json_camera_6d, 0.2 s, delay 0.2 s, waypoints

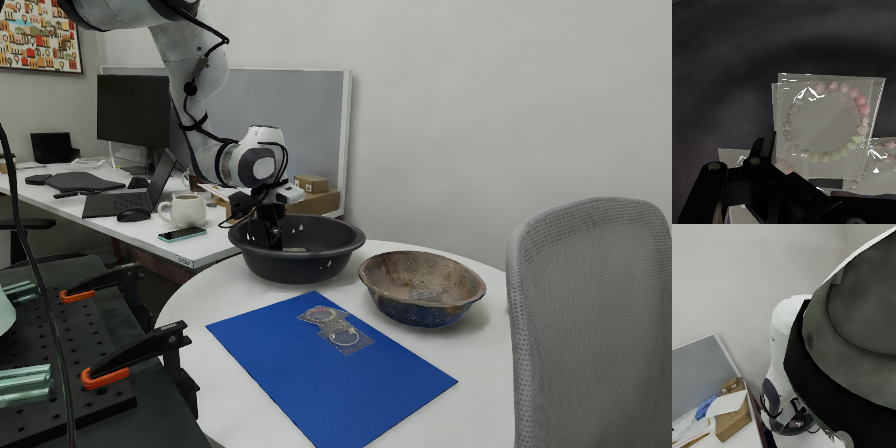R -164 87 1080, 0 92 39, -29 -37 88, 88. Camera 447, 5 -95 -30
{"arm": {"position": [-0.164, 0.087, 1.080], "rotation": [-0.957, 0.113, -0.268, -0.291, -0.369, 0.883], "gripper": 0.088}}

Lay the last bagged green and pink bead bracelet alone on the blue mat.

{"arm": {"position": [-0.165, 0.040, 1.057], "rotation": [-0.957, 0.116, -0.265, -0.289, -0.361, 0.887], "gripper": 0.088}}
